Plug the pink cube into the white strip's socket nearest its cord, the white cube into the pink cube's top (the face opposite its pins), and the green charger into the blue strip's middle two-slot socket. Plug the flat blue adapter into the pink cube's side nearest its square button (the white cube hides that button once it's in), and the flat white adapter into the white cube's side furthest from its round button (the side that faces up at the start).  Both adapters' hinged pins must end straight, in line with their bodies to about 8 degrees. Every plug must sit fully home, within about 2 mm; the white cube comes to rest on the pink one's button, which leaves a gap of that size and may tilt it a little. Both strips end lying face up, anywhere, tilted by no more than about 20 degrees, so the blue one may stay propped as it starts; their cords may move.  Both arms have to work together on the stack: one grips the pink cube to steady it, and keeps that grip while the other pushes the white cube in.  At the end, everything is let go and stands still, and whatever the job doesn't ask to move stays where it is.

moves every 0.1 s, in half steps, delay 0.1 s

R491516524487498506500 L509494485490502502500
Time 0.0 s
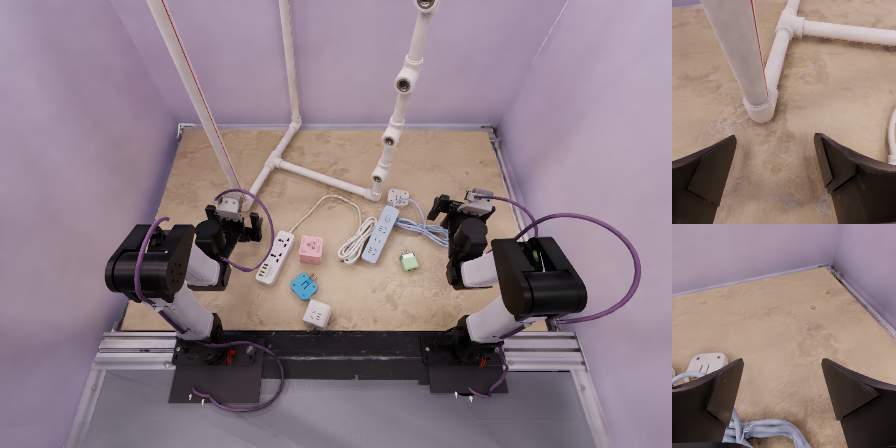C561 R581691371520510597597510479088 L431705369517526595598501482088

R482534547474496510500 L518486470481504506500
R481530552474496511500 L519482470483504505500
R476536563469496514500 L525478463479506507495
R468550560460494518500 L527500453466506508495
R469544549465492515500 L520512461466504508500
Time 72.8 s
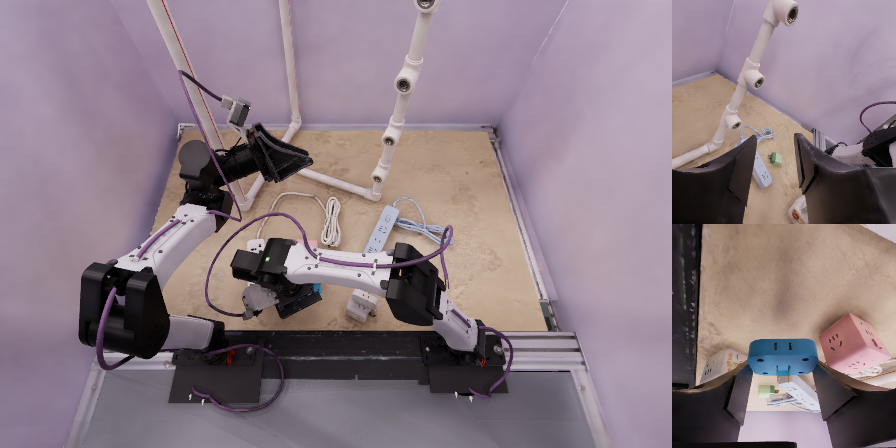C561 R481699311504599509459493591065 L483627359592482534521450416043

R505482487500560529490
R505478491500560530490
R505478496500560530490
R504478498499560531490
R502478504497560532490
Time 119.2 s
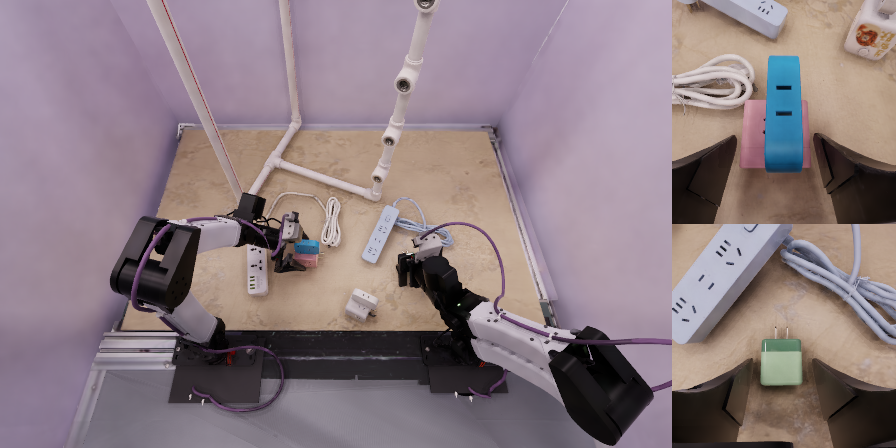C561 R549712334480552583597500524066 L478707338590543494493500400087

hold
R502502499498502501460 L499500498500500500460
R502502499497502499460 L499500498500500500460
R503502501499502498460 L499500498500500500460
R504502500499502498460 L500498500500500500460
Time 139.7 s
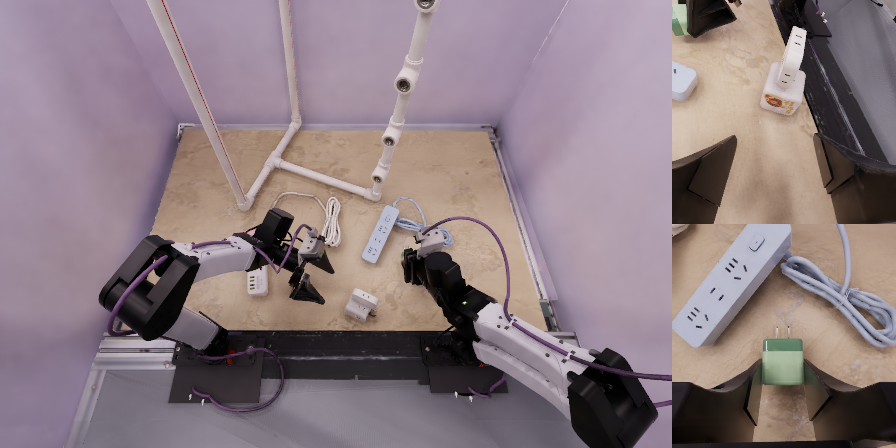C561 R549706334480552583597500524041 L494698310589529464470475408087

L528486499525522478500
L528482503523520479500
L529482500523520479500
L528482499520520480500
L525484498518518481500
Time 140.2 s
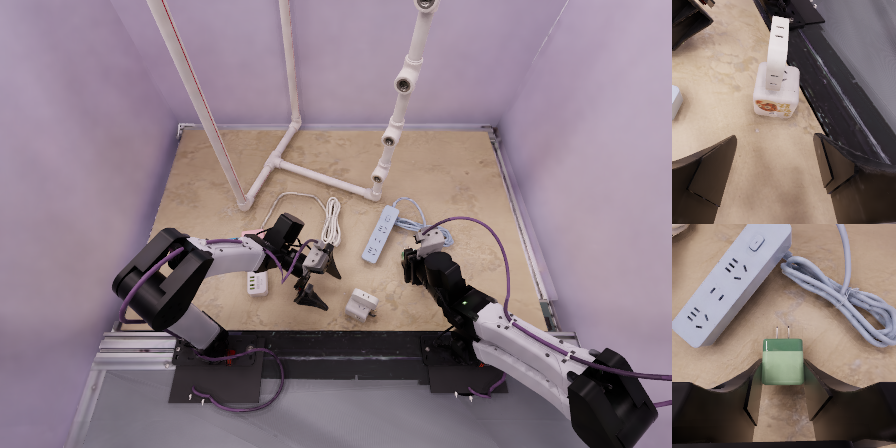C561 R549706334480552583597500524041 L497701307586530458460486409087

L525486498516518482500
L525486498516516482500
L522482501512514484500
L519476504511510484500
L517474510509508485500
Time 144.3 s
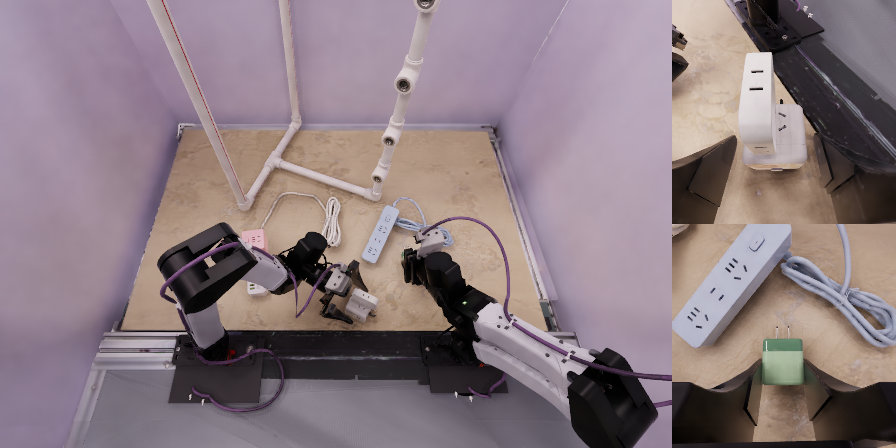C561 R549706334480552583597500524041 L513706300585524454453500412087

hold
hold
hold
hold
hold
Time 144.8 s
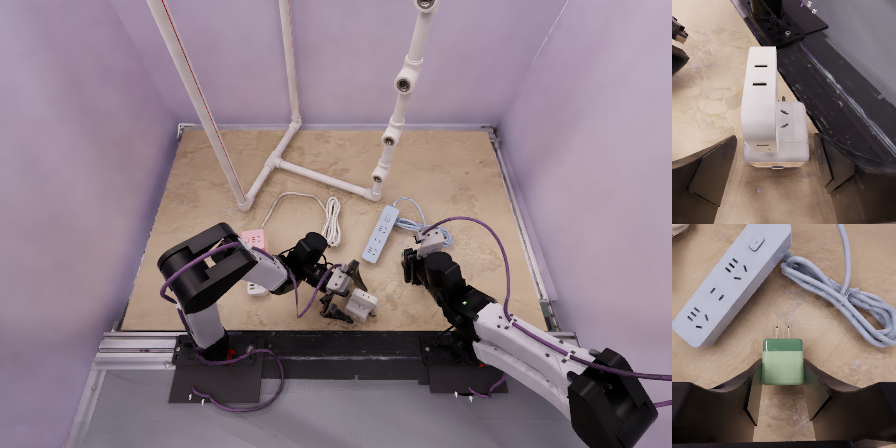C561 R549706334480552583597500524041 L513706300585526455453499411087

hold
L502494499
L503494501
L503494501
L503494501
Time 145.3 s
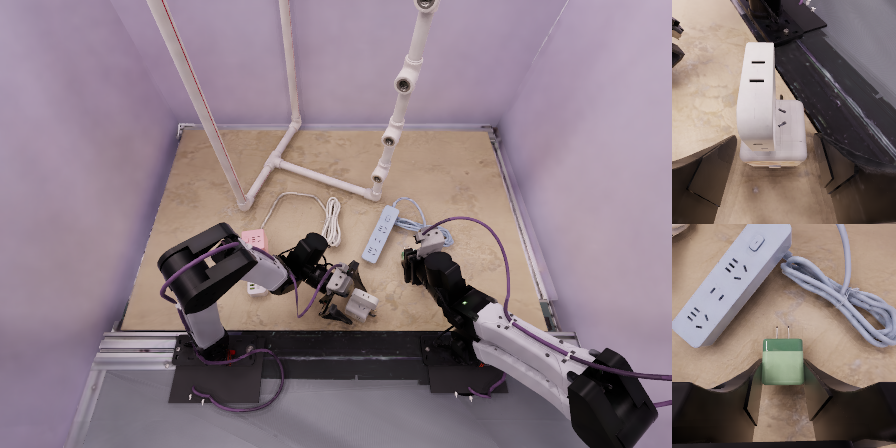C561 R549706334480552583597500524041 L512707300585526454453498412087

L503494501
L503494501
L503494503
L503494501
L503494501
L503494501
L503494501
R507492512500494485490 L503494501503500497460
R514486522500488470490 L503494501503500497460
R522478534499482454490 L503494501501500497460
R521472539501476447490 L501494502501500497460
R523474538501472443490 L501474502501500497460
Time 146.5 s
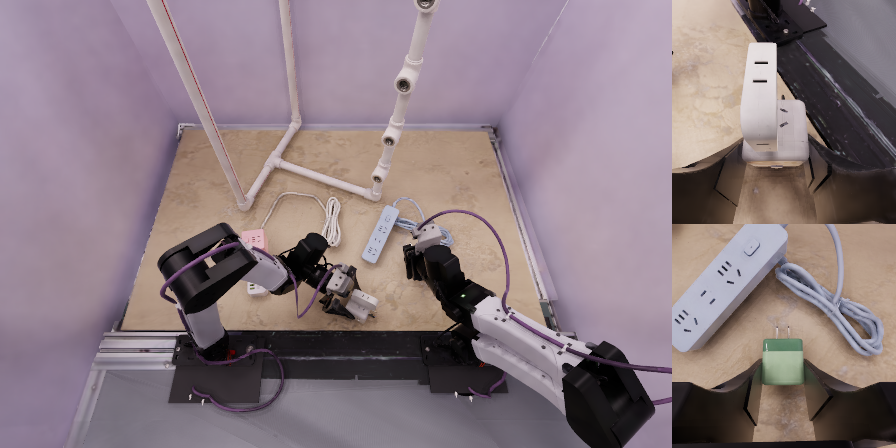C561 R551705337483555582596489527041 L512707300585526454453498412057

R524478533500470441490 L499452503502500499460
R520476530498468442490 L494442507499494507490
R515476528496468443490 L488444512498488516490
R509476525495464443490 L478464519494478531490
R504478520493462444490 L466488522492470545490
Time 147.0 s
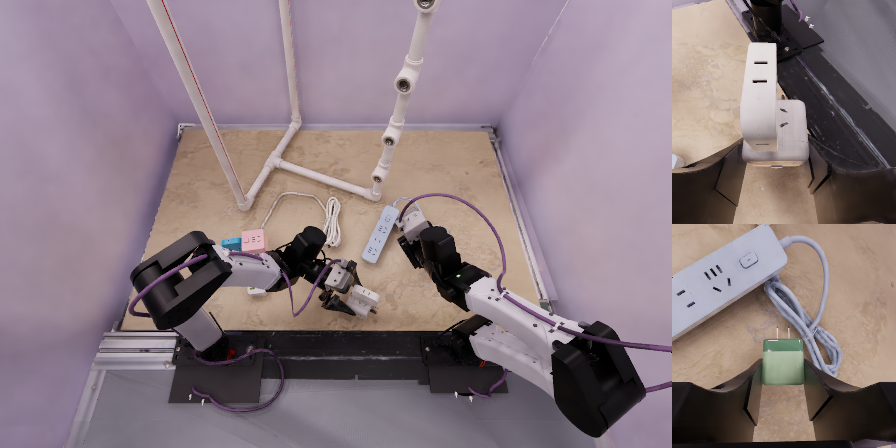C561 R554700344488560579582461542041 L512697300586526456454500411057

R499482513491460445490 L458502523489464555490
R495484509490458448490 L454506525488462558490
R486484504487456451490 L447506528488460562490
R480484500485454452490 L441504530488460562490
R472484495482450453490 L428500536493462564490
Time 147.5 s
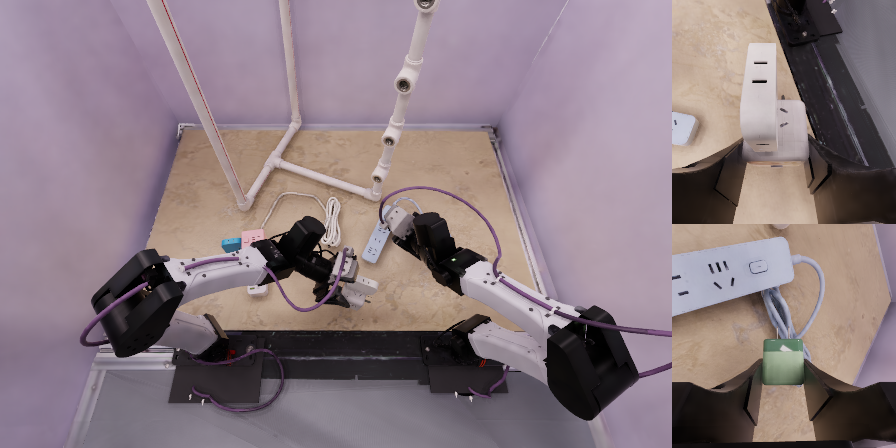C561 R553696349490566575558443558041 L507692305584547471472490404057

R468486492482450453490 L417496541496464565490
R468490488479452457490 L407492548502468563490
R469494485480454461490 L398490552504472559490
R476498485481462467490 L405494547506478552490
R479498483483464471490 L404492545508484549490
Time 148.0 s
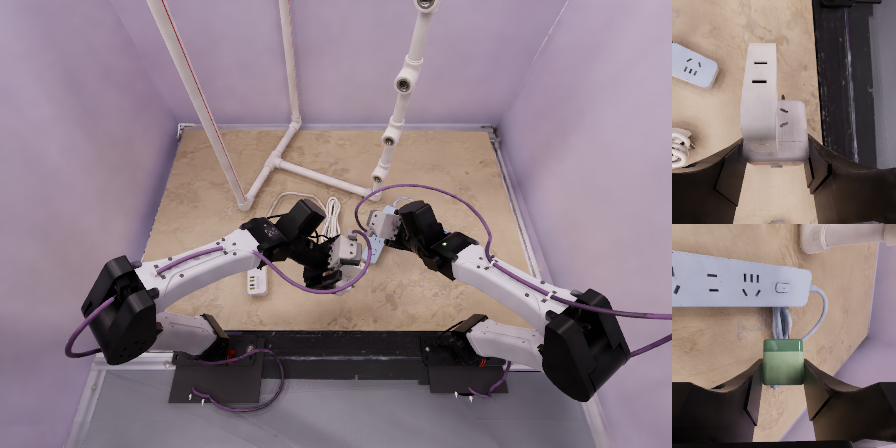C561 R547692350487574566527439574041 L497687313570570485493486401057

R479498481483466471490 L404488545511488545490
R475494483483464471490 L402484550513492544490
R472494482483464471490 L399484553515492544490
R475496483483464471490 L396484552514496546490
R479498481483466471490 L396486552512496547490
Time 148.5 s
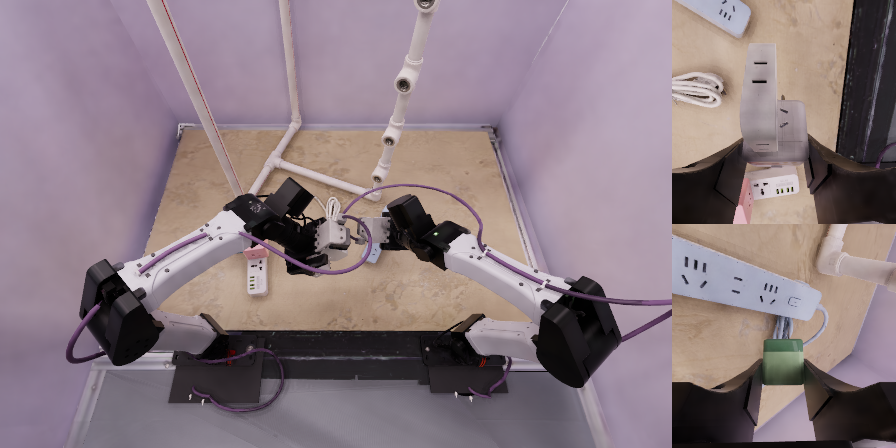C561 R543690349487580558505442581041 L483681322555584497502495400057

R485500480485472476490 L416496537506498539490
R485498480487472475490 L416498537505498541490
R482498479488470473490 L411498535503498547490
R479496481487468471490 L409492542504496549490
R477496482486464464490 L401488548504494553490
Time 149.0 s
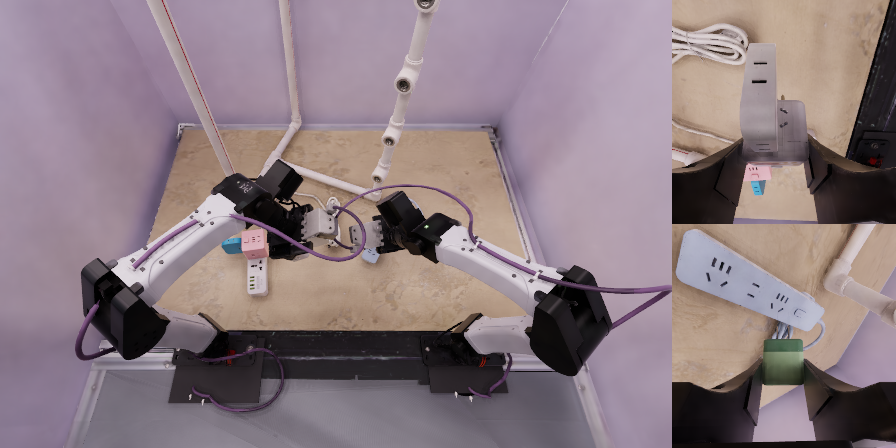C561 R539689348488585551485447584041 L471677331538592505503504400057

R480494480487462460490 L393488545500492559490
R490496483491470465490 L408494530497494552490
R494496481493470459490 L411496522489492555490
R496496482495468454490 L412496515485490559490
R492496482498464446490 L412494515481486565490
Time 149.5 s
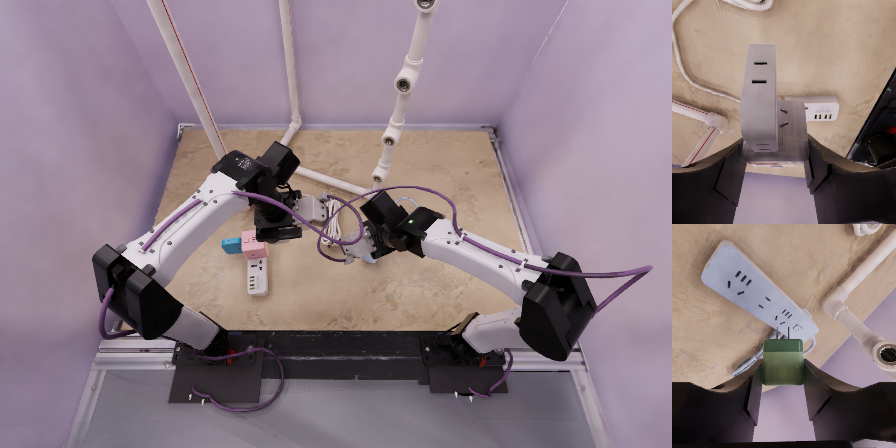C561 R533689347493589546462455581041 L460673339516598509505508400057

R491496484502462445490 L409496512478484569490
R499496483507464442490 L409508503479482566490
R506496484509466441490 L415514496479482562490
R511492491509474452490 L428512490484484549490
R512492493514476452490 L443504490488488536490
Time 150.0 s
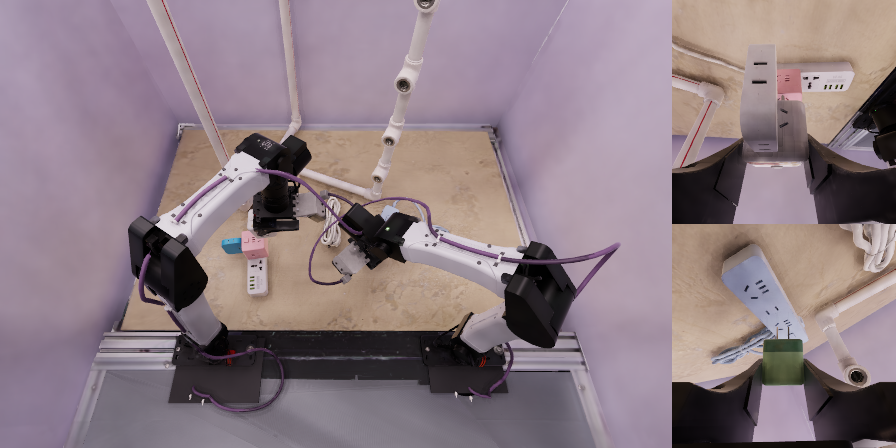C561 R528689345505588547436466569041 L452675343488599502508503400057

R512492493517474449490 L455496492492490526490
R509496490519470444490 L461494491492492521490
R510504487521468438490 L463494490494492520490
R517512490518476446490 L464496492494492520490
R522516495515482454490 L467496490493494518490
